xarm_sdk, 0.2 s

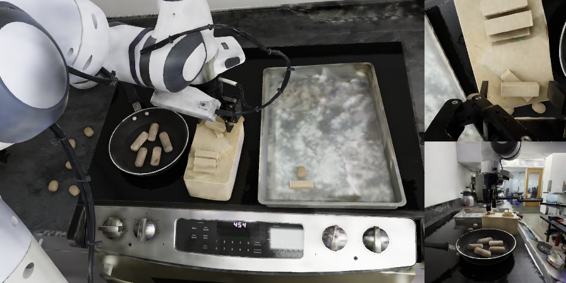R 575 0 116, -3 -1 -100, 31 95 -2, 74. Camera -4 -208 872, 56 22 -80, 14 -98 -17
arm.set_servo_cartesian([575.1, -0.1, 115.8, -179.1, -1.3, 161.7])
arm.set_gripper_position(708)

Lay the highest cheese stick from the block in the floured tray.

arm.set_servo_cartesian([581.2, 0.9, 108.0, -179.6, -0.1, 161.1])
arm.set_gripper_position(710)
